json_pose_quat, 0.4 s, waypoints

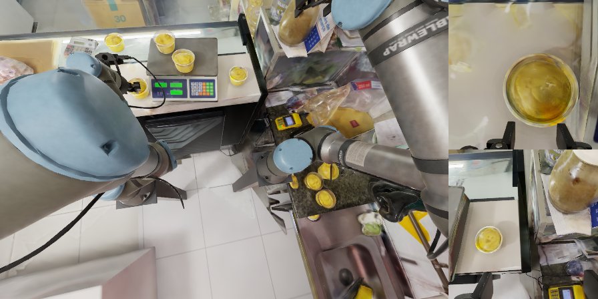R 377 -365 420, 48 -1 -88, 0 -100 1, 87. L 414 291 97, 46 0 -89, 1 -100 0, 44. Camera -113 -3 746, 29 -12 -95, -15 -99 7
{"right": {"position": [0.377, -0.365, 0.420], "rotation": [0.003, 0.969, 0.000, 0.245], "gripper": 0.087}, "left": {"position": [0.414, 0.291, 0.097], "rotation": [0.000, 0.972, 0.005, 0.235], "gripper": 0.044}}

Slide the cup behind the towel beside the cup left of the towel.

{"left": {"position": [0.401, 0.285, 0.091], "rotation": [0.004, 0.972, -0.002, 0.236]}}
